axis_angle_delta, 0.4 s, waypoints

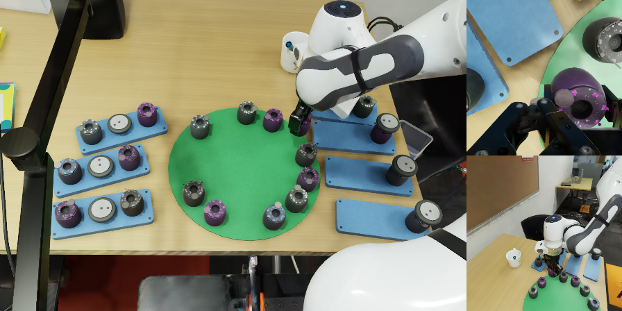R 592 -66 69, -3 1 -100, -81 58 3, 52. Camera -12 202 877, 53 -10 -84, -5 -100 9

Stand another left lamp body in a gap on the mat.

position: 0.3 0.7 -3.0; rotation: -0.12 -0.31 -0.94 5.6; gripper: 1.3
